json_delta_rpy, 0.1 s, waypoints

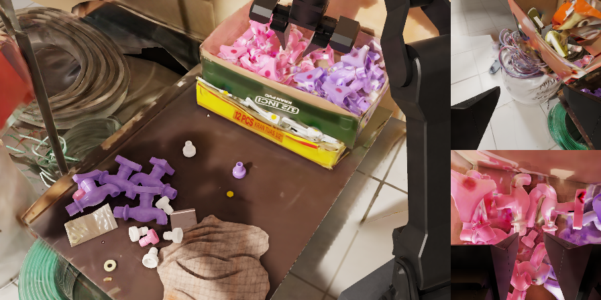R 449 -408 146, 21 -4 -98, -78 -61 -14, 34. L 352 308 297, 78 -1 -63, 0 -100 2, 86. Camera -49 43 655, 54 -32 -78, -51 -86 0

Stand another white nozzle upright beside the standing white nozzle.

{"right": {"position": {"x": -0.8, "y": 0.3, "z": -0.7}, "rotation": {"roll": -0.1, "pitch": 0.1, "yaw": 0.1}}, "left": {"position": {"x": 0.0, "y": 0.1, "z": 0.1}, "rotation": {"roll": 0.1, "pitch": 0.0, "yaw": 0.0}}}
